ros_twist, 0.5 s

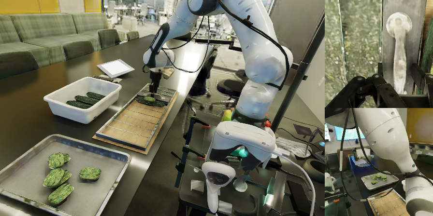R 540 -301 50, 0 -1 -100, -10 99 -1, 48. Camera 123 716 586, 28 -82 -50, -92 -38 12

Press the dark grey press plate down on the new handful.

twist: {linear: {x: 0.001, y: -0.001, z: 0.001}, angular: {x: 0.00, y: 0.00, z: 0.00}}
gripper: {position: 0.043}
